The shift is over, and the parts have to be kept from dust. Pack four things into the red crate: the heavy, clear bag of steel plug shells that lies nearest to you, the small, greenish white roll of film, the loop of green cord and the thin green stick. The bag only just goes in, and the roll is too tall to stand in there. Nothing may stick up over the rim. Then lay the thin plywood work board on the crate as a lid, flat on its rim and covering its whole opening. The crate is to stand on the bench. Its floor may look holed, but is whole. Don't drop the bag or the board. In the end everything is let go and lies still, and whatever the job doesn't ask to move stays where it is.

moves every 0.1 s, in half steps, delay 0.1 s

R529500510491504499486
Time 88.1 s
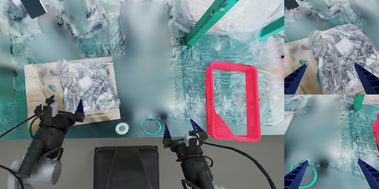C582 R556681236487558581598499517104e576618119 L446684259511559580599502485104e435639139

R556498521481506499486
R552490526487504498492
R554490527488506497485
R562496526482508498486
R554490527487504498492
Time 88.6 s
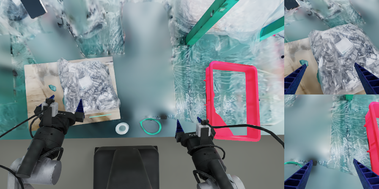C582 R568682240491569571599501512081e585622127 L446684259511559580599502485104e435639139

R554490527485504497485
R564496524481508497486
R554492527488506497492
R554494524485506497485
R556496521482506498486
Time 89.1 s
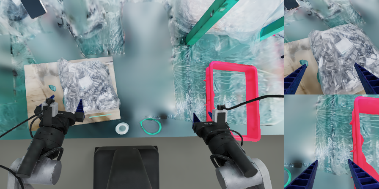C582 R581681245495579561600501507060e598624141 L446684259511559580599502485104e435639139

R555492525487506498492
R531498514493504500500
R525498512494504498486
R525500510491502499486
R527496514494502498492
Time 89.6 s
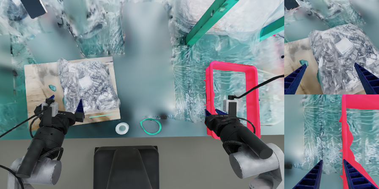C582 R591681249498585552600501502040e605623152 L446684259511559580599502485104e435639139

R523498509494502498500
R517498507496502499500
R514496507496502499500
R514498505
R513498506497502501500
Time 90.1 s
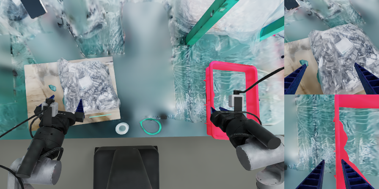C582 R596680250499588548600500501036e608622157 L446684259511559580599502485104e435639139

R511500505496502499500
R513498506
R508498503
hold
hold
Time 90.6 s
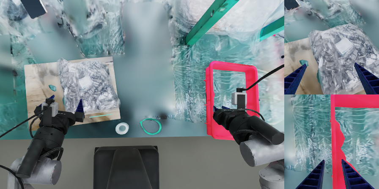C582 R598680251500589546600500500036e610622161 L446684259511559580599502485104e435639139

hold
R500524510483500500500
R500548517468500500500
R498556525464500500500
R497558522464500500500
R499558523464500500500
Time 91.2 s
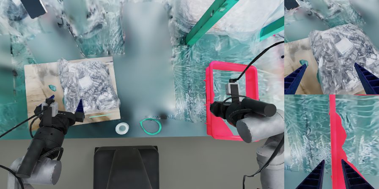C582 R598689254500597526600500500036e610622176 L446684259511559580599502485104e435639139

R497558522463500501500
R497534512477502501500
R497526508488502499500
R499534504488500499500e490492539
R497538508488500499500e489492538
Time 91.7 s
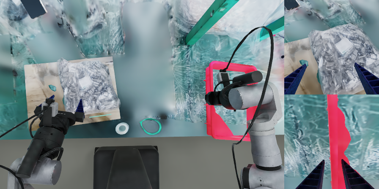C582 R598700258500600505600500499036e605623195 L446684259511559580599502485104e435639139

R504532505491500499500
R499518502
R498506499
hold
R499502502500500500464
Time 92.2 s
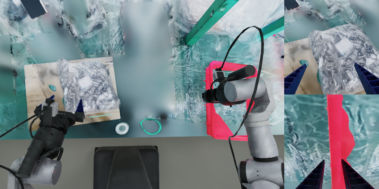C582 R598705259500600499600500499036e603622200 L446684259511559580599502485104e435639139

R499502502500500500464
R499502502500498500478
hold
hold
hold
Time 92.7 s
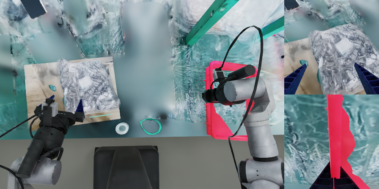C582 R598705259500600499600500499004e603622201 L446684259511559580599502485104e435639139

R498494499
R498488499
R500474500
R504462501
R508472503
R505488503e512488501
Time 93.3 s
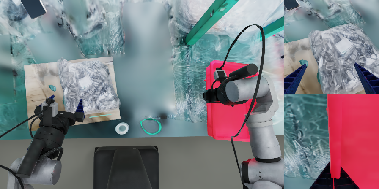C582 R597701259500600499600500500004e604621200 L446684259511559580599502485104e435639139

R504496501e509490501
R506496502
R503496502
R503496502
R503496502
R503498502
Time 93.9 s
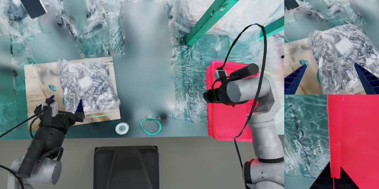C582 R598700259499600499600501500004e605620201 L446684259511559580599502485104e435639139

hold
hold
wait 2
R493498496500494500496
R484496492500488500496
R471496485500480500496
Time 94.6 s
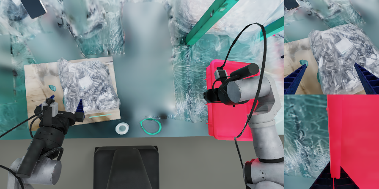C582 R597699259500600500600500502004e605620200 L446684259511559580599502485104e435639139

R465498481500474500496
R459500479500468500496
R457502478498464499496e511490498
R457502478498462499496e513486499
R459500479500462500496
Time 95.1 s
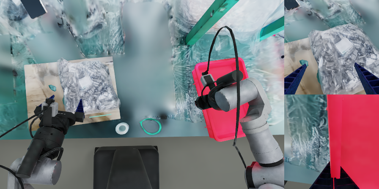C582 R588699254500600499596500528004e606620199 L446684259511559580599502485104e435639139

R457500481501464503496
R462500481500464500496
R466500482500462500496
R465500484500462500496
R467500488500464500496e506486509
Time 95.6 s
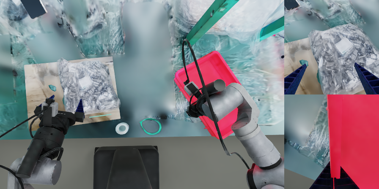C582 R578699249500600499581500559004e607619198 L446684259511559580599502485104e435639139

R469500489500462500496e507486512
R472498491500462500496
R472500491502464501496
R475500495502464501496
R475500495500464500496
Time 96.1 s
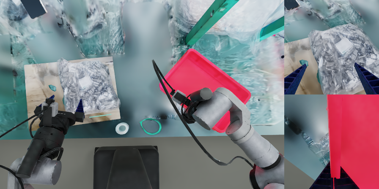C582 R571699246501600499557500582004e608617200 L446684259511559580599502485104e435639139

R476500500500464500496
R476500500501462503496
R476500503501462503496
R478498504500464500496
R480500508500466500496
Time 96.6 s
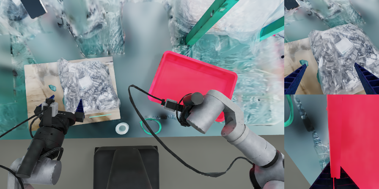C582 R567699246501600499526501596004e607616203 L446684259511559580599502485104e435639139

R479504510502466501496e495492518
R482508509502472501496
R487510508500476500496
R487514508500482500496
R488516507501486503496
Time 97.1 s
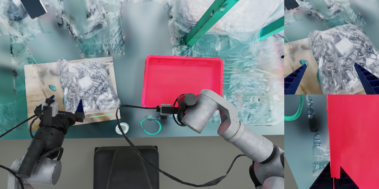C582 R563701248501600500501500600004e606615206 L446684259511559580599502485104e435639139

R492510504501492503496
R494510501
R496512499
R494512498
R496512499
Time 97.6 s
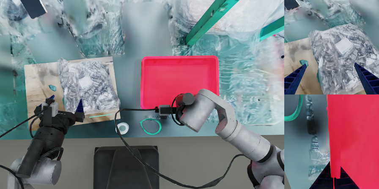C582 R562704249501600500496500600004e605616206 L446684259511559580599502485104e435639139

R496512499
R496508499
R497504498
R494502498
R494502498
R496502499
R496502499
R494502498
R496502499
R496502499
R496502499
R496502499
R496502499
R496502499
R494494498
R491486499500498500496
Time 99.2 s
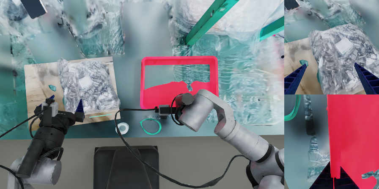C582 R562705249501600500496500600004e604617206 L446684259511559580599502485104e435639139

R488488499500496500496
R488490504500494500496
R492494502
R493500500
R493506500500496500496
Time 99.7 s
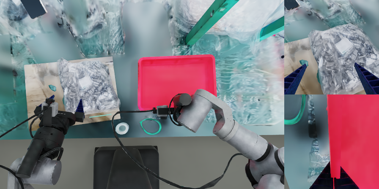C582 R560703249500600500493500600004e603617207 L446684259511559580599502485104e435639139

R494506501
R499506504
R501508503
R501504503
hold
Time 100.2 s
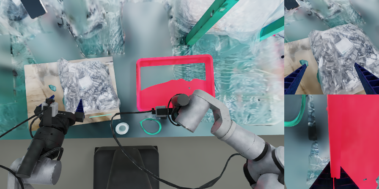C582 R559705249500600500491500600004e603618207 L446684259511559580599502485104e435639139

hold
hold
R500502500500500500524
R500502500500500500524
R501500498498500499518
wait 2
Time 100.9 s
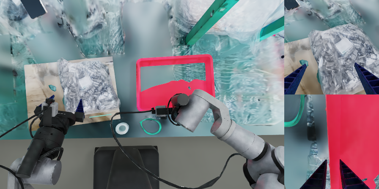C582 R559705249500600500491500600027e603617208 L446684259511559580599502485104e434639139

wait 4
R500470500 L494502505493496500500
R500440500 L486504510487492498500
R500454507 L491496513494494498500e470506526
R498454506 L493496510496494499500e460502523
R500440500 L493500507490496500500
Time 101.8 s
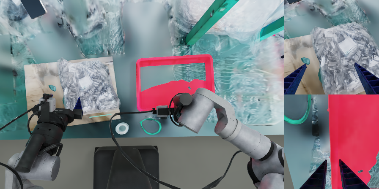C582 R559697248501600499491501600027e604614209 L444684260508565576600499490104e432641144

R500430510 L493498510491496499500
R496454509502516501500 L488498514489492498500
R492474512503532499500 L485502514485490497500e468508551
R489484512502536501500e494486520 L486500517485490497500e461506558
R487486515502536501500e494480523 L485502514486492500500
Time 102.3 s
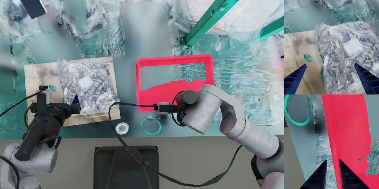C582 R558686249500600499506501600027e605611211 L441685263504573568600497498104e427643153

R493486517501538498500 L487502515486492500495
R488488514500536500500 L484500516484490499495
R487488515500536500496 L484500516485490497495e481500557
R485486519502536501500e489484524 L484502516485490497500e479496556
R482486519502536501500e489476527 L484504513484490499500
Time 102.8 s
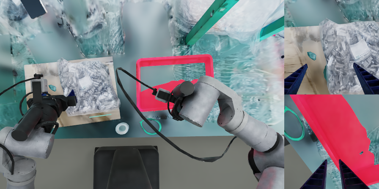C582 R555683253500600499539501592025e601610216 L437686266500582557600496507098e423644167

R488488521501536498500 L485502514484490499500
R485490519500538500500 L483502515486490500500
R483492518500538500500 L484500516486490500500
R480490523500536500500e483482525 L487502513485490497500e486488553
R479490524502536501500e485476526 L487502513485490497500e482484551
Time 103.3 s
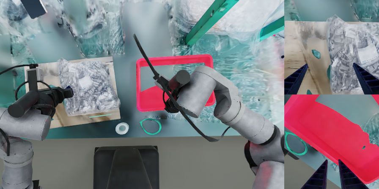C582 R550680257500600499568501573024e597608221 L433687269496589545599496516098e423643181

R482492526503536499495 L484502509484490499495
R481494521500536500495 L490502510484490499495
R477494523500538500495 L488502511484490499500
R476492528500538500500e477484523 L489502509484490499500e486478546
R475494529500536500500e476480525 L489502509484490499500e481474545
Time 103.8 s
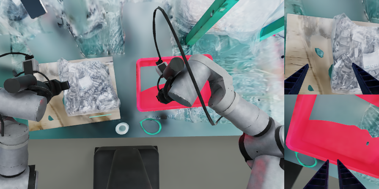C582 R545679263500600499589500546018e592605226 L430687271495595531597497526094e421640193

R477494530501536498500 L490502508484490499500
R476498525500534500500 L493502507488490497500
R480498523502530501500 L494500505491490496500
R484498520502524501500 L495500504493490496500e480480518
R486496517500518500500e487482513 L498500503495494497500e474480514
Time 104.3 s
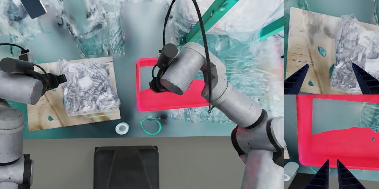C582 R539678268500600499598500517018e585603231 L428688272495598519594498535094e419636201

R490496515500514500500e491478513 L492502502497496501500
R495498514501512498500 L499502502498496499500
R495500511501512498500 L499500502497496498500
R490500510502510501500 L499500502497496498500e478480511
R490500510502510501500 L498500503497496498500e470476511
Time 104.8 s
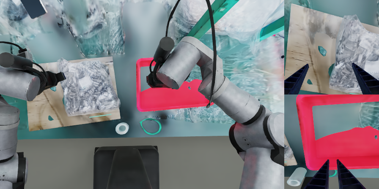C582 R536678271500600499600500505018e582601233 L428688273496599516592497539094e416633203

R493500510500510500500 L493500503
R496498507e497486505
R499498504e502486504
R505500503
hold
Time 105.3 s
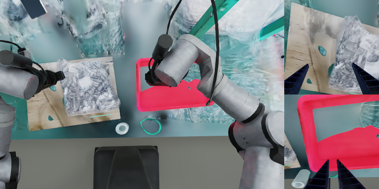C582 R535678272500600499600500501018e581600234 L427688273496599515592497540094e413630205

hold
R480504508501514506495 L501502498496484495495
R461508515501528513495 L502504497493470488495
R452510513500532517495 L502504497493466486495
R455510513498534518500 L502502497494466484500e485486504
R452512513498534518500 L504502498492466483500e478482504
